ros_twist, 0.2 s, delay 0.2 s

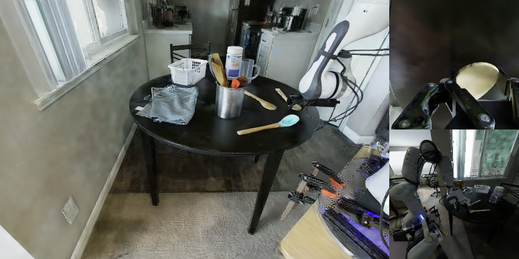R 456 -307 19, 37 -28 -89, 62 78 1, 58. Camera 79 650 462, 65 -51 -56, -61 -79 2

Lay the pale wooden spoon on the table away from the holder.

twist: {linear: {x: 0.000, y: 0.000, z: 0.003}, angular: {x: 0.00, y: 0.00, z: 0.00}}
gripper: {position: 0.017}
